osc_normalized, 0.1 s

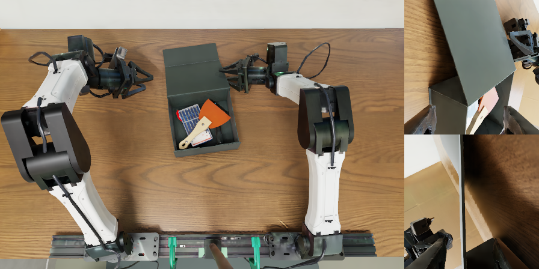R 536 -43 44, 20 93 -30, -45 -18 -88, 37. L 460 200 123, 26 -78 -57, 14 -56 82, 47. Camera 64 34 789, 33 0 -94, 0 -100 0

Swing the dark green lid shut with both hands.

[0.000, 0.000, 0.000, 0.000, 0.000, 0.000, 0.21, 0.023, 0.000, -0.026, -0.075, 0.043, 0.069, -0.05]
